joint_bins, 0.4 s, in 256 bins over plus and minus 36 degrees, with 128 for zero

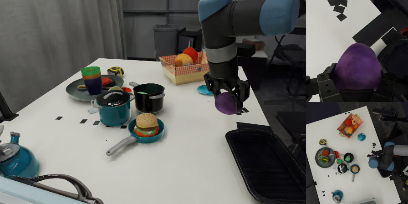R joints -211 -79 123 -124 -106 102, 399 -162 101, -28 -14 -95, -73 67 11, 59. Camera 507 404 403, 19 -85 -49, -98 -21 -1

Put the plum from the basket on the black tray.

137 109 157 124 144 107 59
